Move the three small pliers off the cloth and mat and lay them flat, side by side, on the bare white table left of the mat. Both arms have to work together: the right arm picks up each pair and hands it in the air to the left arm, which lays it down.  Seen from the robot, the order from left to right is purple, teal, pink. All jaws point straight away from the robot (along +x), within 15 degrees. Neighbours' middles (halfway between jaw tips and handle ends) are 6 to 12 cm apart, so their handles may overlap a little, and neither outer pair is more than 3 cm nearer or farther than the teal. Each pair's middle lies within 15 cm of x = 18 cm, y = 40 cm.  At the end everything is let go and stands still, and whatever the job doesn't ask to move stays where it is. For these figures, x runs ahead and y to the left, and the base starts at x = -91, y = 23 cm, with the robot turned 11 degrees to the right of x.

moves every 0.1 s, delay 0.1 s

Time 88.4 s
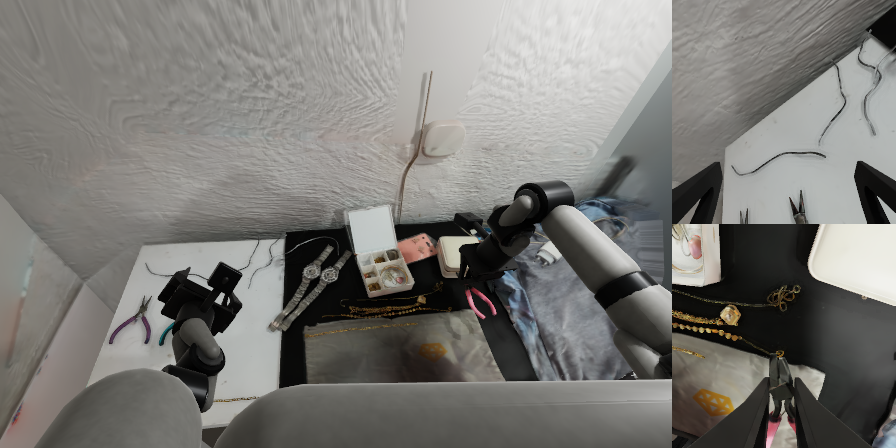C546 R571645351472596508593525527015e598583275 L444634344486533593573567488085e458601215

R438468518502504526490e479508511 L558486500505509521500
R437472516501507526490e473512508 L559486497504509520500
R445479515500509524490 L558488494503509520500
R444482514499512524490 L559490492502511519500
R442484513499513523490 L559490493501512519500
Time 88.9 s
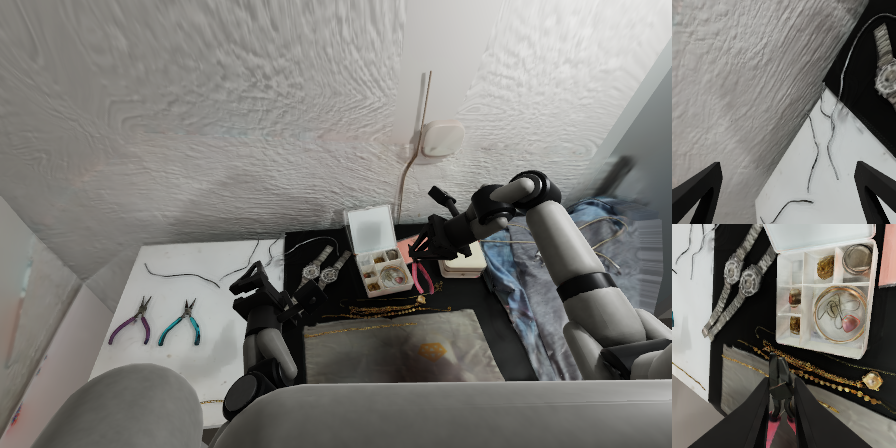C546 R542632358435574515576563518015e585590277 L476630342493523597542589482085e456600216

R438488509497514523490 L533493498501507512500
R439490509496516522490 L509498501501502503500
R440493512495518521490 L497500502
R439495512495518520490
R438498514495519519490
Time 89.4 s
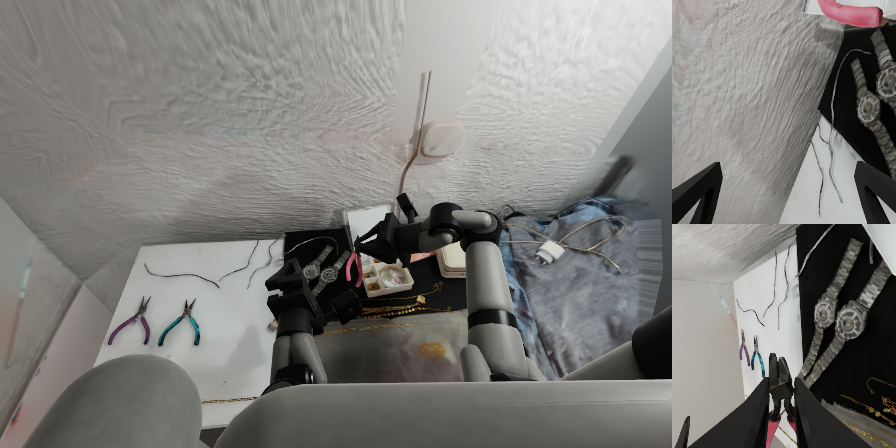C546 R513630362418548532549587494015e554600272 L488627340498521598529594480085e455600219

R438501513495518518490
R461499507497510512490
R488497503500503504490e487496499
R502494505e494496503
R501490506
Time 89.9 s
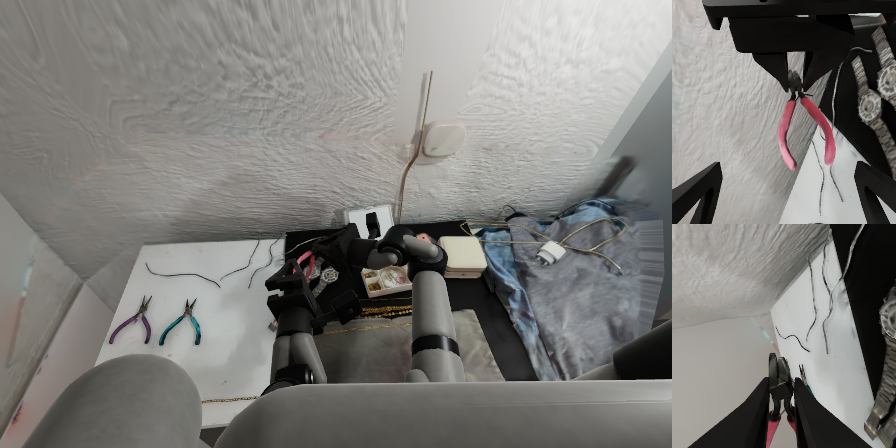C546 R494633364418536545530593480015e539601266 L488628340498521598529594480085e455600219

R500491505
R501492505
R501494504
R501495503
R500497502
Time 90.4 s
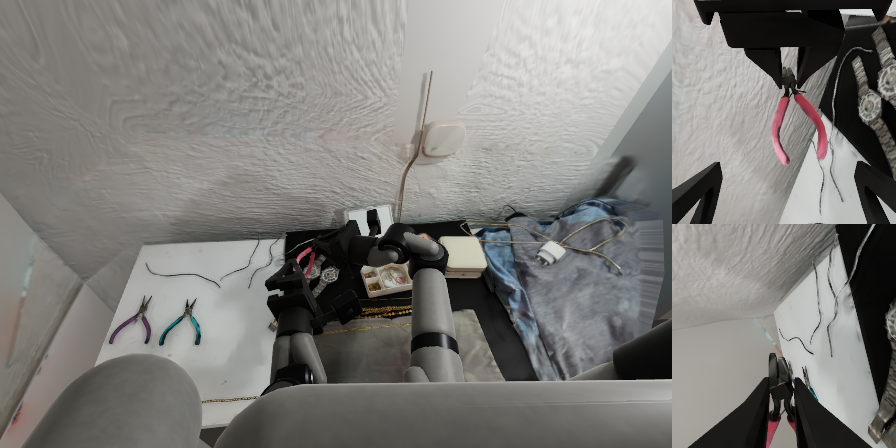C546 R494631365418535545529594481015e538600267 L488628341498521598528594481085e455600219

hold
hold
hold
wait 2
L501500505498498494500
L501501510496497489500
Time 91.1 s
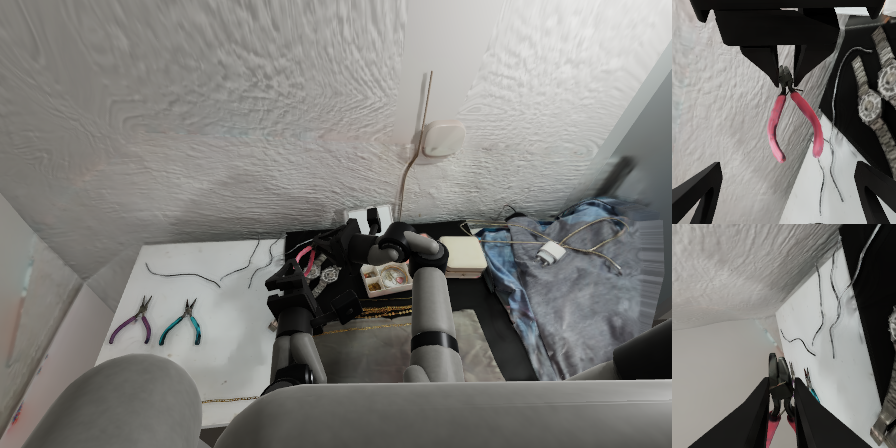C546 R494631365418534546529594481015e538600267 L488628341498521598530593480085e455600219

L501500514496497488500
L501500516497497490500
L502502516497498493500
L501502514498499496500
L500500511499499497500
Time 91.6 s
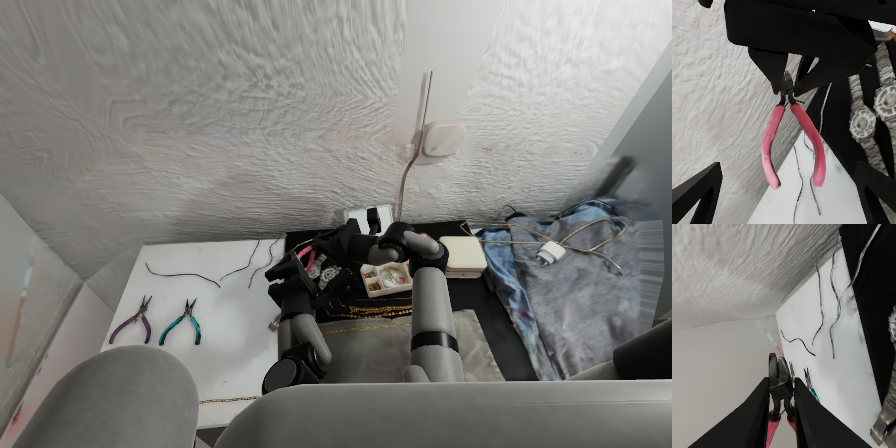C546 R494631365418534546529594482015e538600267 L488629347497527596545586477085e460603223

L500501509
L501501508
L501502508
L501501508
L501501508
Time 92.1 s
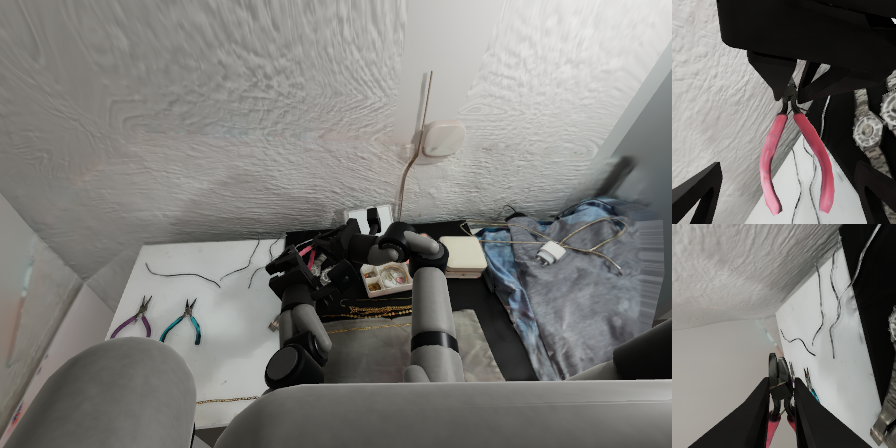C546 R494631365418534546529594482015e538600267 L488630351496528596547585477085e461604226

L502500506
L502499503500501500460
L502499501500501500460
L502499500500501500460
L502499500500501500460
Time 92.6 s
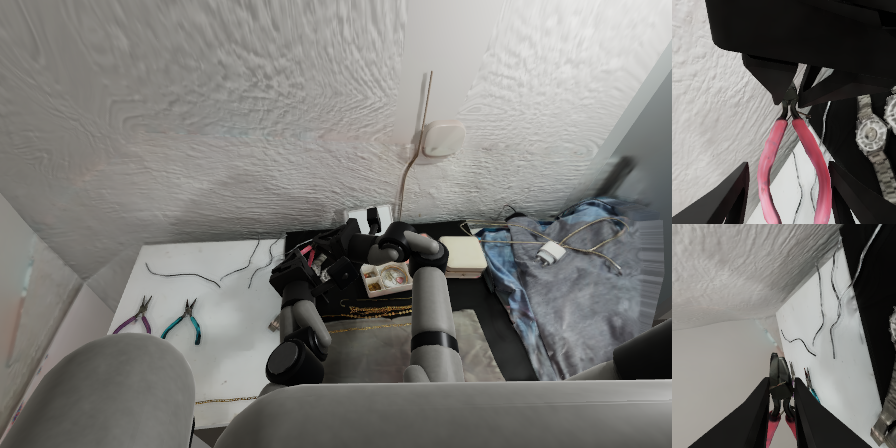C546 R494631365418534546529594482015e538600267 L487631353496528596547585477044e462604228

L502498501500501500462
L502499500500501500463
L502498500500501500463
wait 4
R500499499499500500523
R500499499499500500523
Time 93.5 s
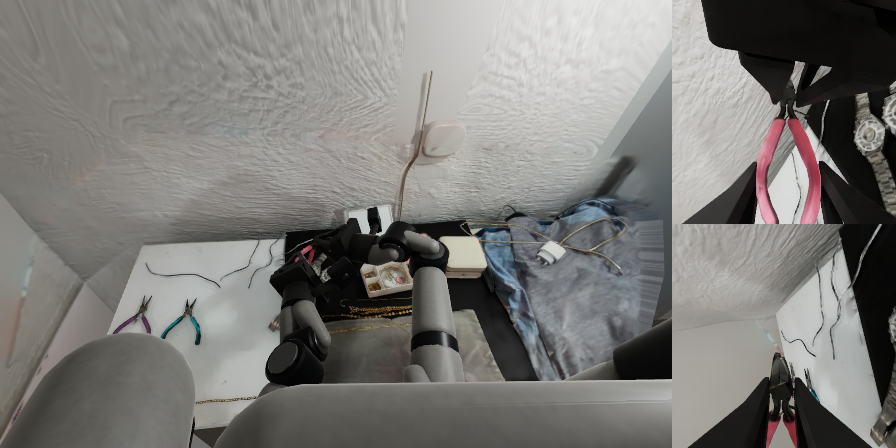C546 R494631366418535546529594481016e538600267 L488631353497528596547585476037e462604228

R499498500500499500520
L499498500
hold
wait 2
R515496503 L491502501500498497490
R529493506 L484505502499497495490
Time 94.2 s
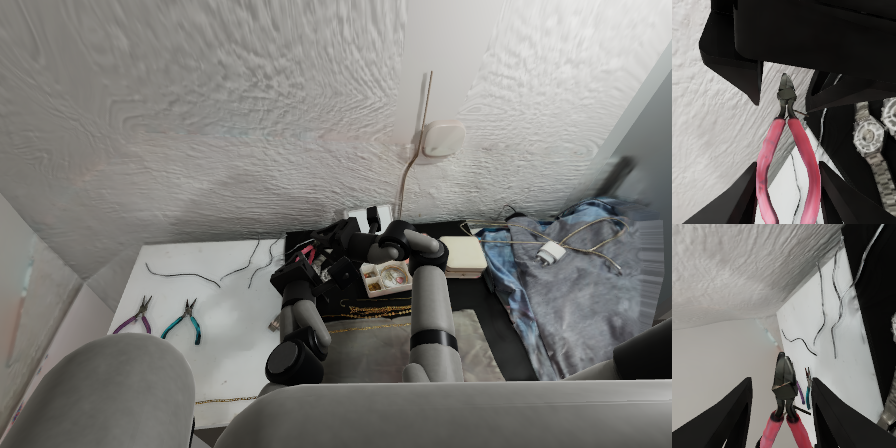C546 R494630365417534545529594482037e538600268 L488631353497529596548585476037e462604228

R536493507 L476506499499495490490
R535491505 L475506495499495485490
R537492503 L471509489499493480490
R537494501e502494511 L470511487498492477490
R536493501e501493512 L470515485497492476490
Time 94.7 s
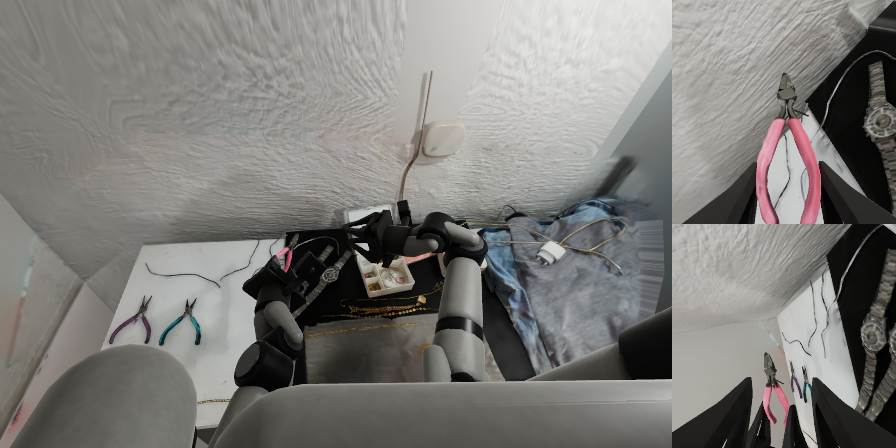C546 R512628367417535545529594481037e542599272 L475633352496530595569570481037e464604223

R533489503 L470517485496493475490
R518489504 L470519483494493476490
R505495502 L471520482493492477490
L473522480492491477490e508498490
R498501499 L472526478491490478490e507498492
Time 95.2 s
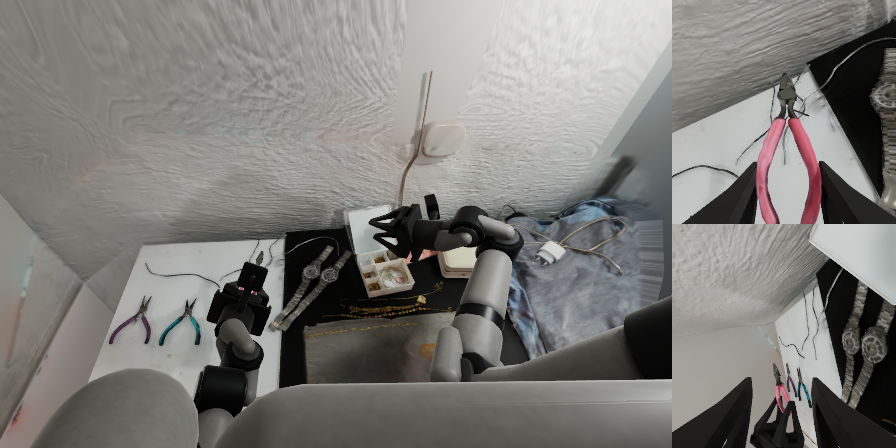C546 R524624369418534546529594482037e543596277 L459642345498540592594532488037e470604216

R498501499 L475529478491491481490
L478531479492491483490
L485533483494493487490
L488531486495494491490
L495525493498497495490
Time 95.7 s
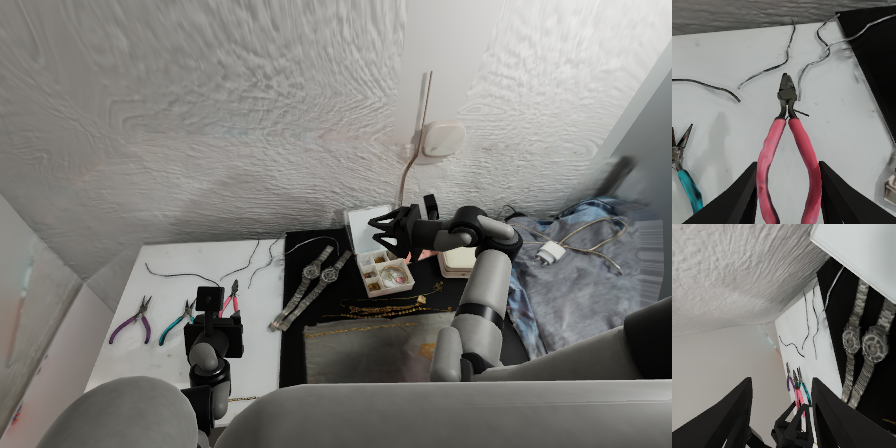C546 R523624368418534546529594482037e543597277 L449656336499551586600503500037e474605215

L497519497
L500515499e495500503
L500509501e494500503
L500505501
L499504501
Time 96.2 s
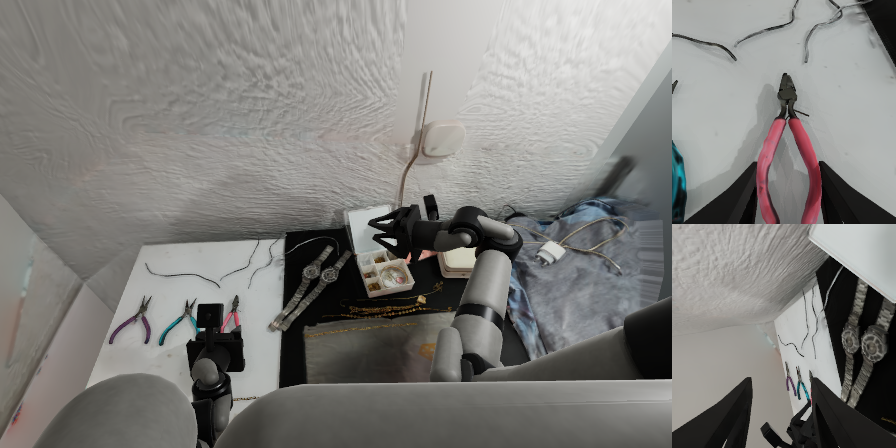C546 R523625368418535546529594482037e543597276 L448664333499553585600500502037e474605216

L500504500
L500503500
L500501500500500499540
L500501500500500499540
L500501500500500500540
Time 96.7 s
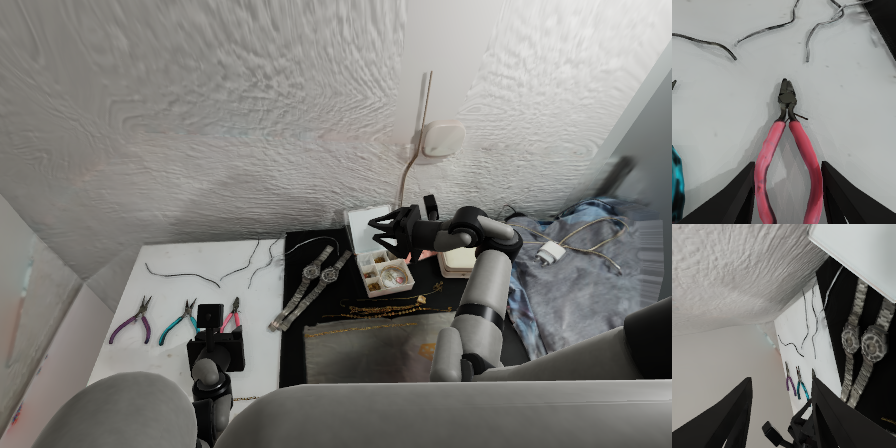C546 R523625368418535546529594482037e543597276 L448665334499552585600500502051e474605216

L500501499499500500522
L500501499499500500508
hold
hold
hold
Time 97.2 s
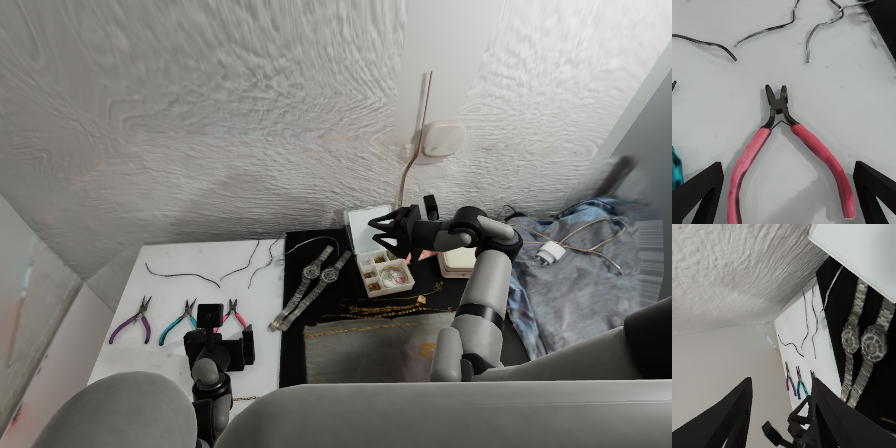C546 R523625368418535546529594482037e543597276 L448665334499552585600500502084e474605216

hold
L500491498
L500482497
L500466495
L498461490
L498461489
L499464490e493492484
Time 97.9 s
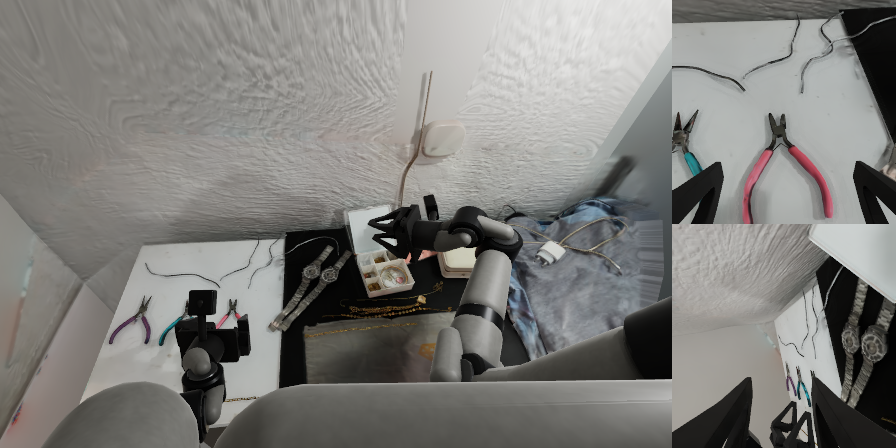C546 R523625368418535546529594482037e543597276 L448651333498552585600500502084e474603212

L500481493e493494490
L499495496
L498503496
L498503497
L498502497
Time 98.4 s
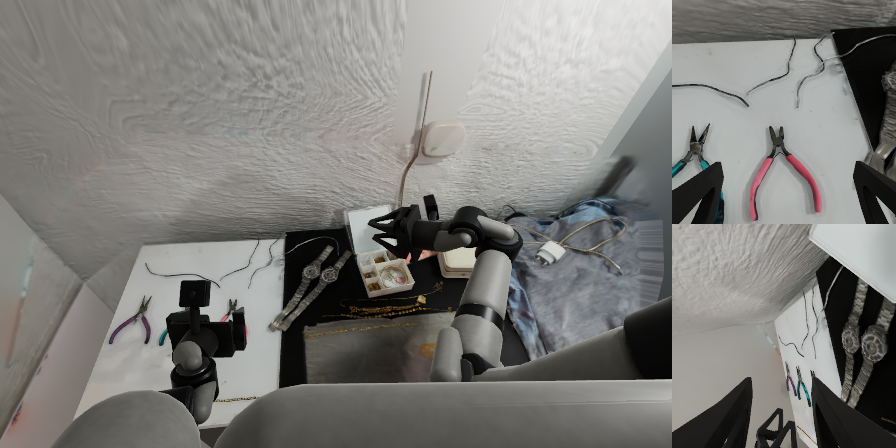C546 R523625368418535546529594482037e543597276 L448643332499551586600500501084e472602208

L498502498
L498501498
hold
hold
hold
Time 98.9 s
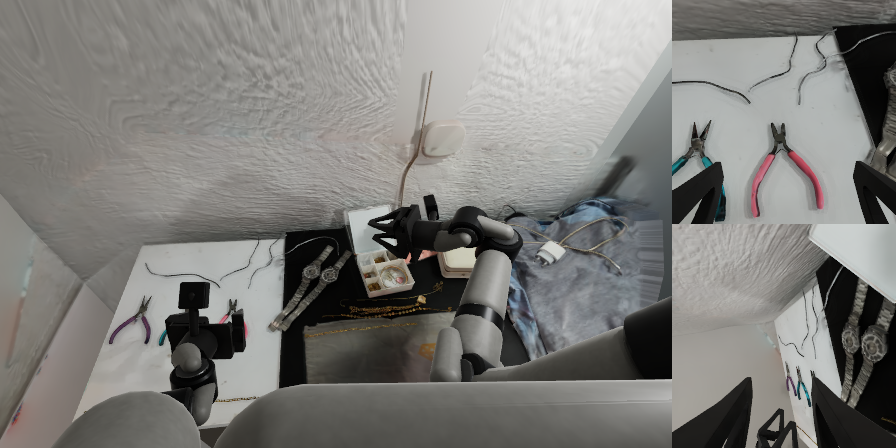C546 R523625368418535546529594482037e543597276 L448644331499552585600500501084e472602208

hold
hold
hold
hold
hold
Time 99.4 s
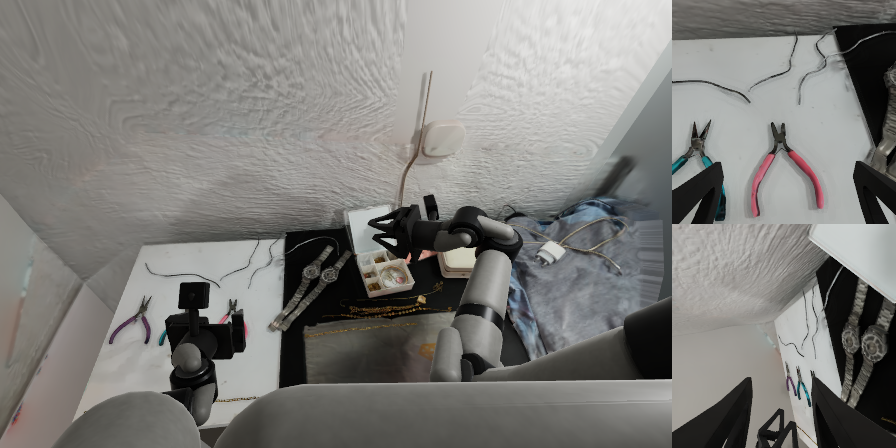C546 R523625368418535546529594482037e543597276 L448644331499552585600500501084e472602208

hold
hold
hold
hold
hold
